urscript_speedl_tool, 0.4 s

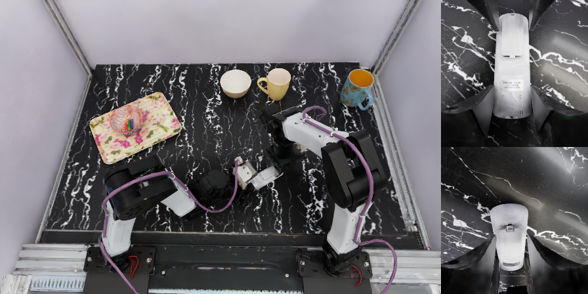R 142 911 442, 16 99 4, 50 -4 -86, 40. L 63 934 398, 81 35 47, 51 0 -86, 46. Camera 952, -3 87 50, 100 4 0

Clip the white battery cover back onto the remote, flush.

speedl(in_tool([0.000, -0.001, -0.014, 0.03, -0.02, 0.00]), a=5) # right
rq_move(135) # right
speedl(in_tool([0.000, 0.000, 0.000, 0.00, 0.00, 0.00]), a=5) # left
rq_move(167) # left
